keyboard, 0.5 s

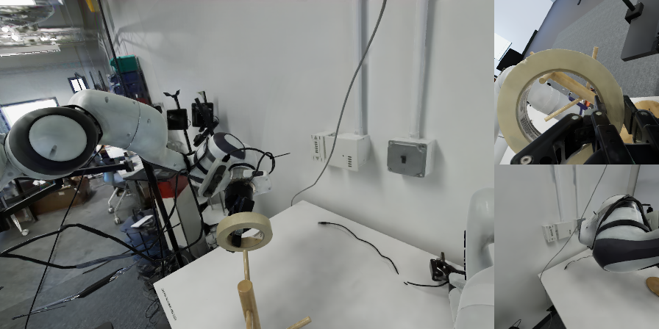R -85 337 442, -11 30 -95, -60 74 30, 21. Camera 628, -6 34 94, 99 16 0

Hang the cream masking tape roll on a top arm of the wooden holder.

> d1 s8 k2 x21
